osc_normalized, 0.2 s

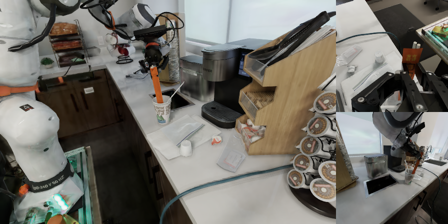R 440 124 249, -31 -76 -57, -88 46 -13, 20. Camera 199 -540 475, 34 80 -50, 90 -43 -7

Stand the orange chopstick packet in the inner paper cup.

[0.000, 0.001, -0.033, 0.000, 0.000, 0.000, 1.00]
